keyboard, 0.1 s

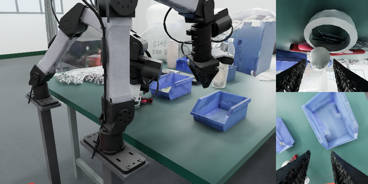R 218 210 709, 19 94 28, 24 23 -94, 47. L -7 307 879, 5 77 64, -100 0 8, 64. Camera 357, 0 33 94, 100 0 0

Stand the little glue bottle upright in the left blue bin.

L> x1
